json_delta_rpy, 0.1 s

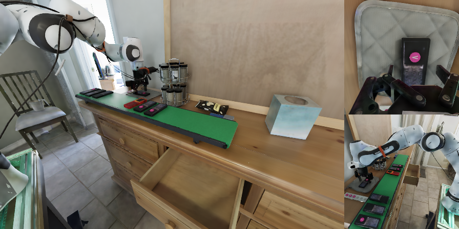R 716 233 23, 0 0 -100, -97 -26 0, 88. Camera 250 -611 335, 59 66 -47, 73 -68 -4

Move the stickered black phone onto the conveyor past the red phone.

{"arm": {"grip": 0.59}}
